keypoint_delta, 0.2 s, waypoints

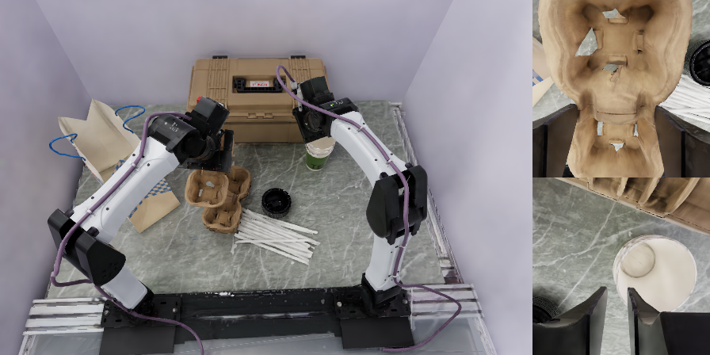R 139 774 614, -10 81 58, 93 -14 35, 20. L -133 709 466, 4 85 52, 100 1 -9, 72. Camera 953, 1 86 52, 100 -1 0

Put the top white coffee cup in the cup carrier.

R505493498487491510495490514 L500500500495500500504500499
